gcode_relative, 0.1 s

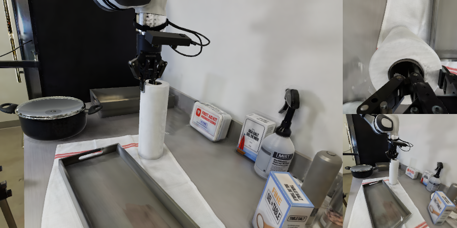R 633 30 265, 0 -1 -100, -100 -10 0, 26. Camera 337 -531 448, 54 75 -39, 83 -55 9

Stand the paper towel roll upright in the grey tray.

G91 G1 X0.2 Y-0.2 Z15.3 A0.0 B0.0 C0.0 S0.1
